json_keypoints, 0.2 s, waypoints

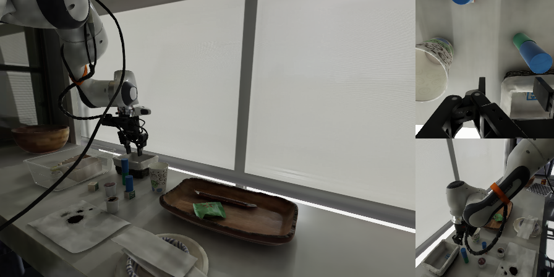R 630 276 153, 10 0 -99, -11 99 -1, 60. Camera 0 -457 445, 84 48 -23, 50 -86 4
{"arm": {"points": [617.6, 275.6, 272.0, 634.2, 236.4, 152.9, 625.5, 315.7, 152.3]}}

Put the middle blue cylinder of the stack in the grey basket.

{"arm": {"points": [557.3, 235.2, 269.6, 578.1, 194.4, 150.8, 567.3, 278.7, 150.4]}}
